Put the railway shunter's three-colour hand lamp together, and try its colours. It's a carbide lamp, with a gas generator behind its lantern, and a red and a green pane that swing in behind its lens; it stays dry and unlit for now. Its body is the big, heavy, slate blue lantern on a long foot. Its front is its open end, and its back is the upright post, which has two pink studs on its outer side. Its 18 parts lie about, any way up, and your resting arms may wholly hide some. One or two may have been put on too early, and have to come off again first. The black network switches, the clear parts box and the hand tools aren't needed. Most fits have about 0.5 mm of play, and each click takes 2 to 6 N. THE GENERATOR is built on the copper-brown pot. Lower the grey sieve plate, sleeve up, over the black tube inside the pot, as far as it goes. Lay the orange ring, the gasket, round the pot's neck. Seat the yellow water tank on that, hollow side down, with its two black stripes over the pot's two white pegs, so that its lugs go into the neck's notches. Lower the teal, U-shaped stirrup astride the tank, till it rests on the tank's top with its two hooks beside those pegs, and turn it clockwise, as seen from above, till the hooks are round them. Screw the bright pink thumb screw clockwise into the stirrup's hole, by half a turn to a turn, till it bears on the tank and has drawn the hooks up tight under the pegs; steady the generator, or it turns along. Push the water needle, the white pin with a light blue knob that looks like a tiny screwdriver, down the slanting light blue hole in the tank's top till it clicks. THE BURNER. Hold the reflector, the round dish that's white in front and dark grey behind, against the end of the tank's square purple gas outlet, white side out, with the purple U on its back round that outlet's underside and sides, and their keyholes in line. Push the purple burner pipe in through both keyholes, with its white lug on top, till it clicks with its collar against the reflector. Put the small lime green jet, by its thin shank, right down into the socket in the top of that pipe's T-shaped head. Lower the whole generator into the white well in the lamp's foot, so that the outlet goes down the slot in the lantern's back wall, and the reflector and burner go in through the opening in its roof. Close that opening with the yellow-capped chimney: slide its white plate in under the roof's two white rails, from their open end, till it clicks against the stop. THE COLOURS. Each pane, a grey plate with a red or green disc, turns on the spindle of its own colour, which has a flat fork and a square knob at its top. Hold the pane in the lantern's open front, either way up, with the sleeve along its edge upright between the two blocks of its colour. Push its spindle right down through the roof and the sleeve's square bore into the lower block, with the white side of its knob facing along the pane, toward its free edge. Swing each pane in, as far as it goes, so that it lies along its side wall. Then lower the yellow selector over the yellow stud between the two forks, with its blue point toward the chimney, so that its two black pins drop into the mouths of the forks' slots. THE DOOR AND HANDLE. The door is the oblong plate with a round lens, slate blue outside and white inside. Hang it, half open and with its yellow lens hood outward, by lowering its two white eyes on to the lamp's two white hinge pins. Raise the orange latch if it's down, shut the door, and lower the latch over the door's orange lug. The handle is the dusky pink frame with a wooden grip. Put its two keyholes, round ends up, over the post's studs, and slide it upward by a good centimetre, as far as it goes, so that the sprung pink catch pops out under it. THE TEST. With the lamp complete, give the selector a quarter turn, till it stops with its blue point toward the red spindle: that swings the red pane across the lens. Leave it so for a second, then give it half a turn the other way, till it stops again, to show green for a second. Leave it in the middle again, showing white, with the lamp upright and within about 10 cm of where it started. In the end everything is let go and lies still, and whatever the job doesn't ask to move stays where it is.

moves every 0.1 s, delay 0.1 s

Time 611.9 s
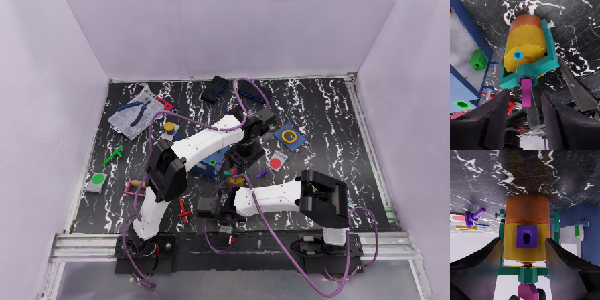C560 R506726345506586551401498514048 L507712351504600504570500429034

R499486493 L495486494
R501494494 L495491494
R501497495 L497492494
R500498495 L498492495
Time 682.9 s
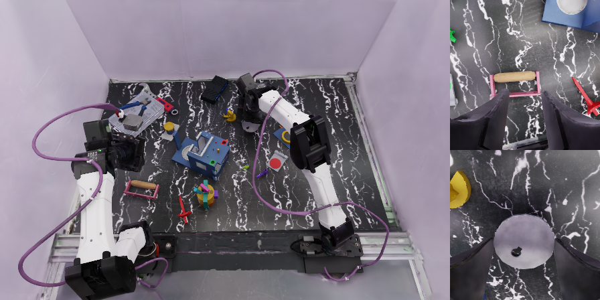C560 R517736410505592539599501485066 L428694355519576563596499473035

hold
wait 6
R496490498501498502490
R492478496502496503490
R486466492504492507490
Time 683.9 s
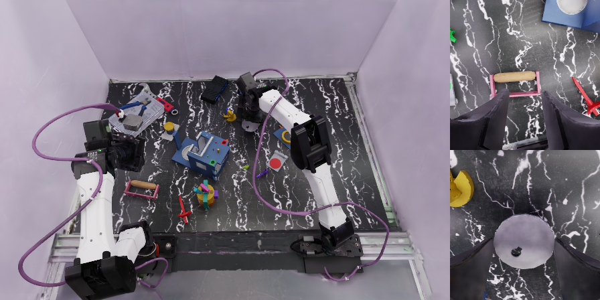C560 R517735410504592539599502485066 L428694355519576563596499473035

R481456488506489510490
R481458486506489511490
R480464482507486512490
R477472479507484512490
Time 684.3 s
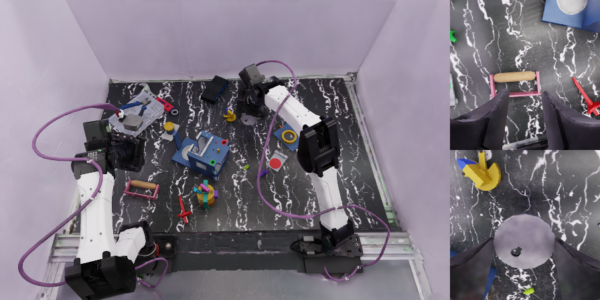C560 R514720409493589546599512493066 L428694355519576563596499473035

R479487481505486509490
R476485479507484510490 L505491502499501498500
R474481478509483512490 L510482504498502496500
R476481472510481513490 L522475509495504492500
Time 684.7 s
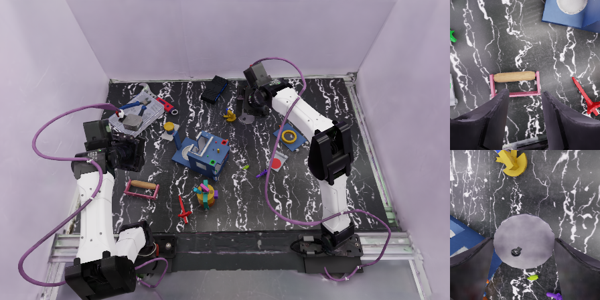C560 R511712404480585550598520504066 L428694355519576563596499473035

R476477473512481514490 L533471512493505487500
R477480479511483512490 L537476510492505486500
R478484479511483511490 L541482507489504484500
R479489476511483511490 L544486505487504484500
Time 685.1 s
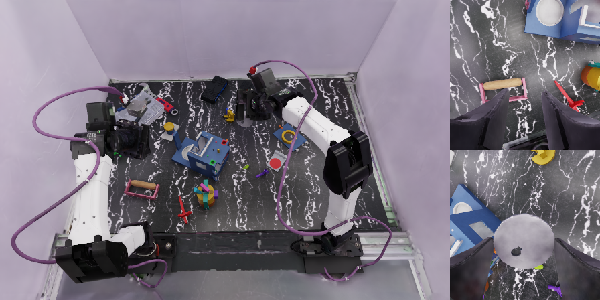C560 R508704395463576554593530522066 L436686361528577557594489468035

R482496476509485509490 L541487503488504485500
R483493473510484510490 L543489503487503486500
R482489474513483511490 L544490502486503486500
R484493474511484509490 L542490501487503487500
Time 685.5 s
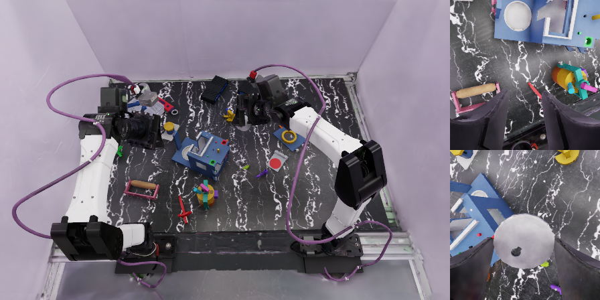C560 R506700388450568554587535536066 L448683363540579547590474466035

R485494472512484509490 L544492501485503487500
R484494472513484510490 L546494499484503487500
R487500472512484509490 L545494498485503488500
R488500470512484509490 L547495496484503489500
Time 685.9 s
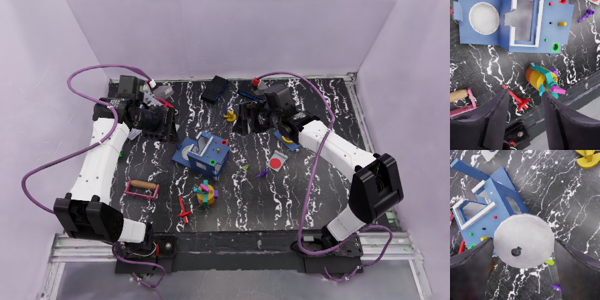C560 R506697379439558554579537550066 L460682365550579535586461466035

R488499470513484509490 L547496494483502490500
R489501470512484508490 L547495494484502490500
R490502468513484508490 L548498492483502491500
R491504468514484508490 L548500489483502492500
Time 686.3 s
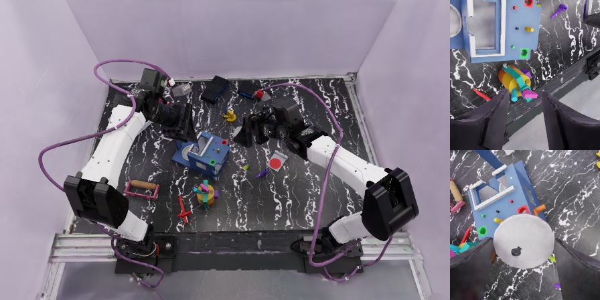C560 R506696371429547552570536562066 L474682366557579521581449470035

R492507466513484508490 L547500489483502493500
R493509466513484508490 L545502488484502494500
R493509470512486508490 L540502489486502494500
R494510473511487507490 L535502489488501495500
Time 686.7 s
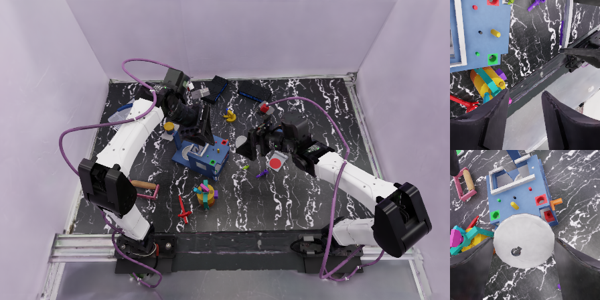C560 R506698362421537548560532574066 L487685363561579507578442476035

R494510477510488505490 L530500491490501495500
R493508480508490505490 L526498495493501496500
R494510483507491504490 L522497497495500496500
R494513485505492503490 L519498498497500496500
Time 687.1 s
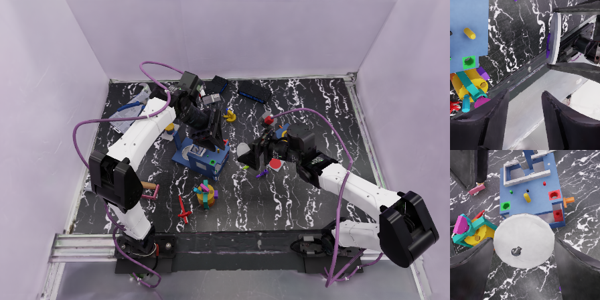C560 R507699356415529545552528581066 L495687360562578499577439481035

R495515486504493502490 L517498497498500497500
R496516487503494501490 L515500497498501497500
R496515487502495501490 L514502496498501497500
R496515487502495502490 L514504496497501498500
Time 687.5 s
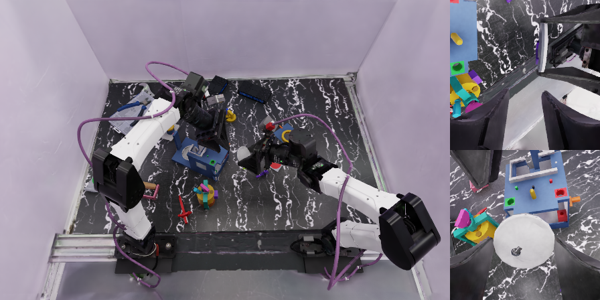C560 R507701354414526543549525583066 L498687360563577498576437482035

R496514488502495501490 L512504496497501498500
R496513490501495501490 L510505496497501499500
R495511492501496501490 L507504496497501499500
R495510492500496501490 L505503496497501499500
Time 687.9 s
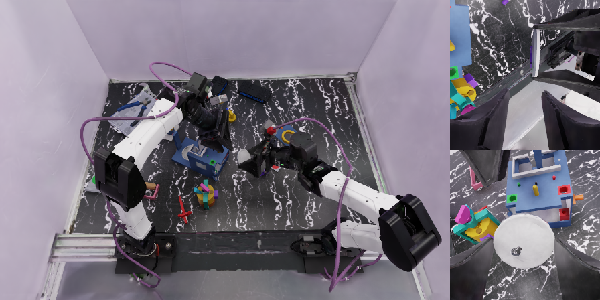C560 R507702353413525542548524584066 L500688360564577498575437482035

R496511492499496500490 L505503496497501499500
R496512492499496500490 L505503496498501499500
R497512493499497499490 L504503496
R497509496 L503502497
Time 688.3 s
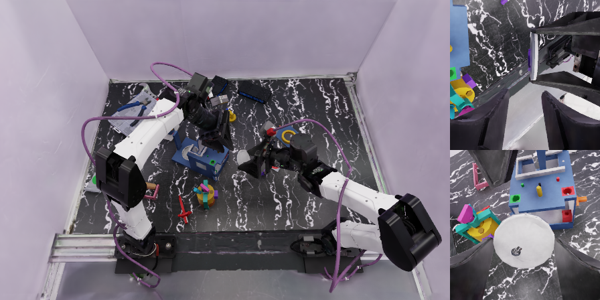C560 R506702352412523541546524586066 L501688360564576497575436483035

R498506499 L501501498
R500503501
hold
hold
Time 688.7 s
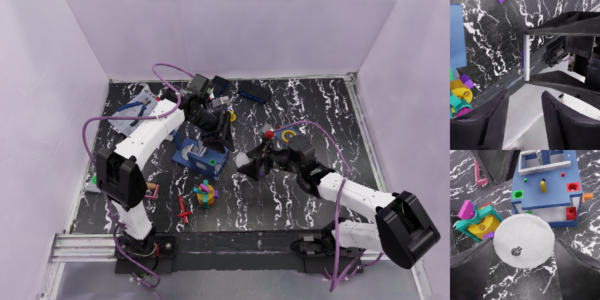C560 R506704351411524539545524586066 L502689359565576496575436483035

hold
L503504499
L507507499
L511510499
L512510500
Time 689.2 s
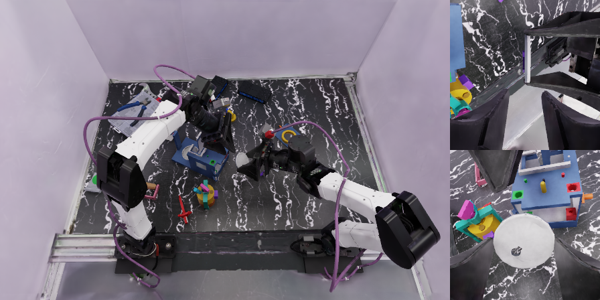C560 R506704351411524539544524586066 L503690358565576495575435483035

L509508502
L507509504
L506508504
L506509504
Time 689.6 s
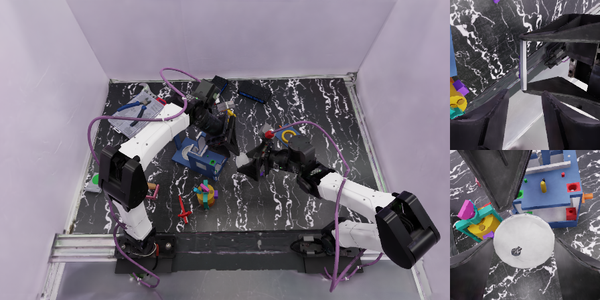C560 R506704351411524539544524586066 L506692357565576494574435483035

L506510503
L506510504
L506510504
L505509504
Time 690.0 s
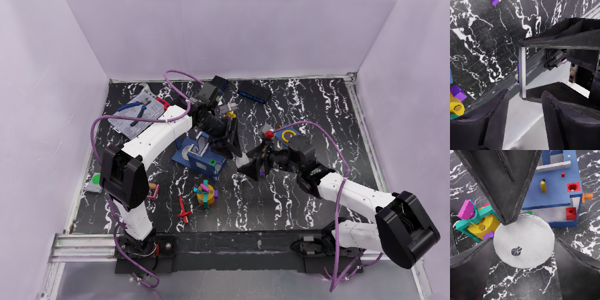C560 R506704351411524539544524586066 L508694357566575494574434483035

L503506505
L500504505502499501500
L499503506502499501500
L498503505502499502500
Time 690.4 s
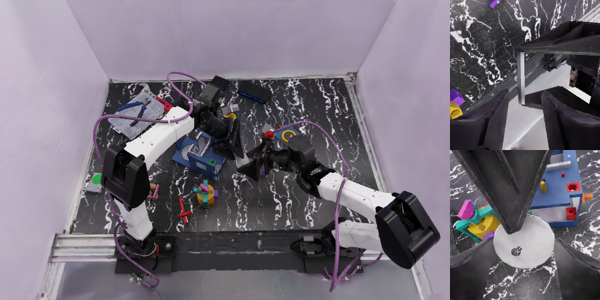C560 R506704351411524539544524586066 L509696357566575494573434483035

L498503504502498502500
L498503504502498502500
L498502504
L498501503
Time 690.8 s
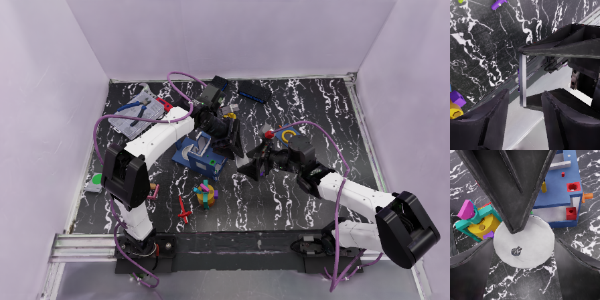C560 R506704351411524539544524586066 L509696357566575495574435483035

L499500502
hold
hold
hold
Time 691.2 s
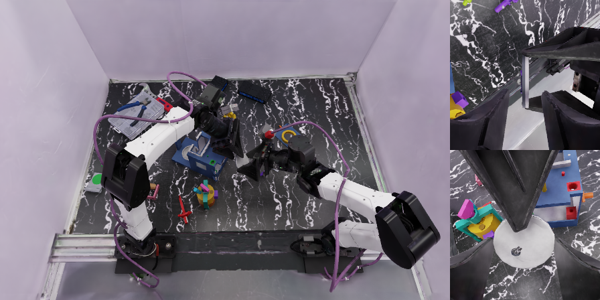C560 R506704351411524539545524586066 L509697358565576496575436483035

hold
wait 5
L500499499500501500465
L500499499500501500465
L500499499500500500478
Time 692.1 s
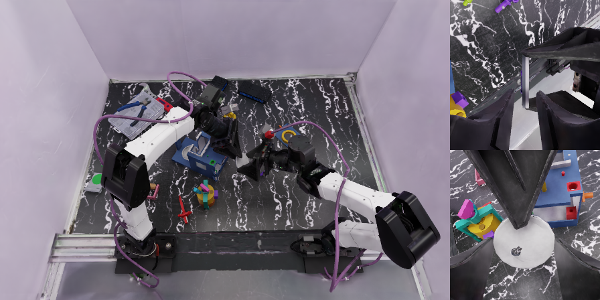C560 R506704351411524539545524586066 L509697358565576496575436483015

L500498499500500499495
L500498499500500499494
L500499499500500500494
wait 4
R500499500500500500520
R500500500500500500520
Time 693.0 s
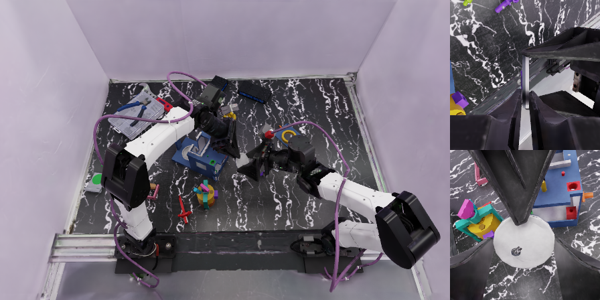C560 R506704351411524539545524586066 L509697358565576496575436483007

R500499500500500500520
hold
hold
hold
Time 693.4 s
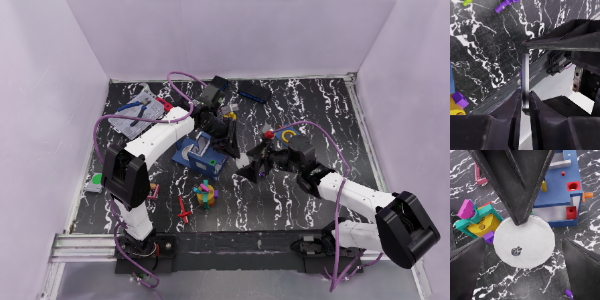C560 R506705351411524539545524586085 L509697358565576496575436483007

hold
R507498498
R514496496
R517495494
R515497495
R511500493
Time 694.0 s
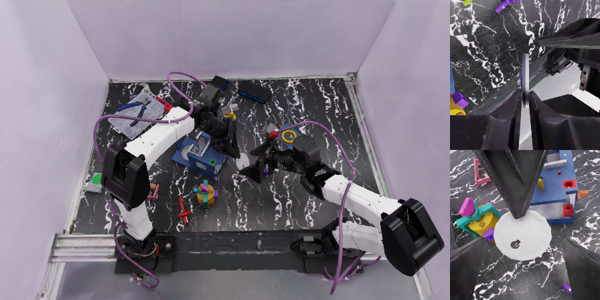C560 R509702350412523541546523586085 L509697358565576496575436483007

R509504493
R510504493
R510502493
R510501493
